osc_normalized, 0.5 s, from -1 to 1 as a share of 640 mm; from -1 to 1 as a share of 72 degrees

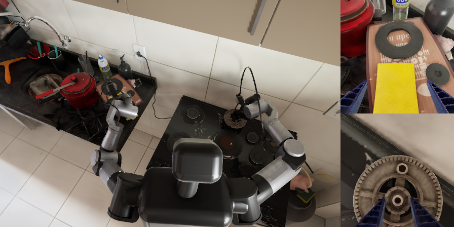R 540 -327 57, 44 13 -89, 28 -96 0, 39. L 564 404 184, 72 40 -57, 50 -86 3, 94. Camera -165 38 1162, 54 4 -84, 5 -100 -1

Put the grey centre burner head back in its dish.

[-0.039, 0.014, 0.000, -0.002, 0.003, 0.041, 0.47, 0.000, 0.000, 0.000, 0.000, 0.000, 0.000, -0.83]
